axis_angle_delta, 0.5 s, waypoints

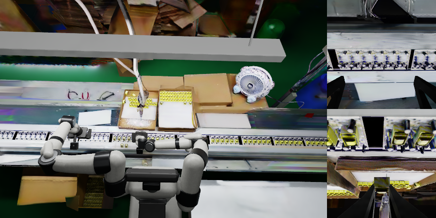R 369 113 50, 62 1 -78, -1 100 0, 17. L 308 479 119, 0 1 -100, -1 100 1, 89. Camera -111 -29 1288, 48 -1 -88, 2 -100 2

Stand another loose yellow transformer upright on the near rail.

right position: -6.9 7.8 -4.3; rotation: -0.03 0.65 0.76 0.7; gripper: 0.3
left position: 0.0 0.0 0.0; rotation: -0.68 0.71 -0.19 0.1
